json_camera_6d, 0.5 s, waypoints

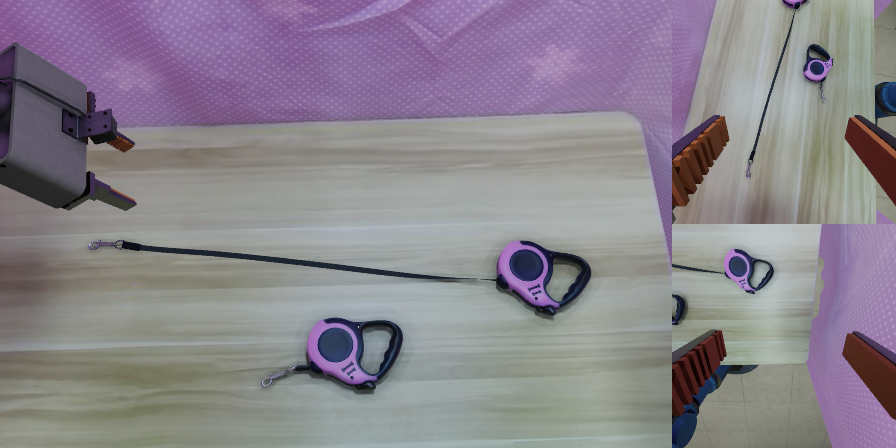R 386 -14 790, 2 40 92, 100 -3 -1, 68. L -227 -56 834, 55 35 76, 15 85 -50, 68. Camera 1069, 0 -41 -91
{"right": {"position": [0.386, -0.014, 0.790], "rotation": [-0.022, -0.917, 0.397, 1.000, -0.028, -0.010], "gripper": 0.068}, "left": {"position": [-0.227, -0.056, 0.834], "rotation": [0.825, -0.386, -0.413, 0.151, 0.854, -0.498], "gripper": 0.068}}

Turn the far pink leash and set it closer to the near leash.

{"right": {"position": [0.386, -0.014, 0.790], "rotation": [-0.021, -0.917, 0.397, 1.000, -0.027, -0.010], "gripper": 0.068}, "left": {"position": [-0.183, -0.078, 0.820], "rotation": [0.681, -0.318, -0.660, 0.033, 0.913, -0.406], "gripper": 0.068}}
